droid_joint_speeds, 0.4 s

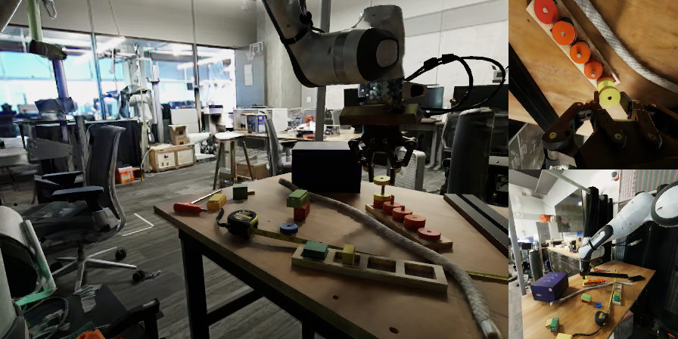R joints 3 32 -1 -98 3 140 -17, 716 28 82, 16 1 -99, -29 96 -4, 36. Camera 61 -304 257, 63 75 -21, 76 -65 -3

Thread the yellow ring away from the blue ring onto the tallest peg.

[0.00, -0.01, 0.00, -0.01, 0.00, 0.01, 0.00, 1.00]
